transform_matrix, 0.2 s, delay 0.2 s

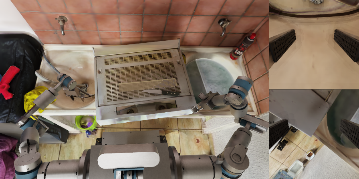R 341 -400 172, 28 4 -96, 62 -77 15, 92. L 495 404 -134, -5 1 -100, -15 -99 0, 74. Camera 33 -8 1133, 39 -3 -92, -4 -100 1
right matrix: 0.736 0.617 0.277 0.341 0.634 -0.772 0.037 -0.400 0.237 0.148 -0.960 0.172; gripper: 0.092
left matrix: 0.988 -0.145 -0.045 0.495 -0.145 -0.989 0.010 0.404 -0.046 -0.003 -0.999 -0.134; gripper: 0.074

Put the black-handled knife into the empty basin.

right matrix: 0.737 0.617 0.277 0.341 0.633 -0.773 0.036 -0.403 0.236 0.149 -0.960 0.172
left matrix: 0.969 -0.246 -0.015 0.509 -0.245 -0.956 -0.162 0.372 0.026 0.161 -0.987 -0.083; gripper: 0.076
